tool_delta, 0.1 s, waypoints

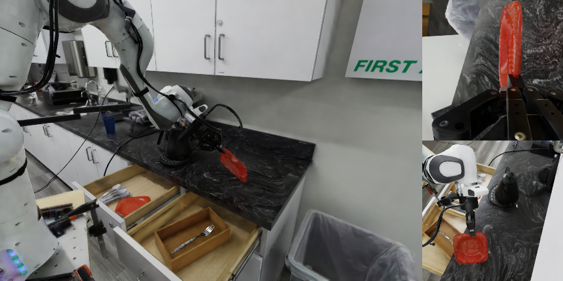R 52 362 794, 71 69 -13, -68 72 11, 3. Camera 729, 1 37 93, 100 -2 0

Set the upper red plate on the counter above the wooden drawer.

R479516563508495497497
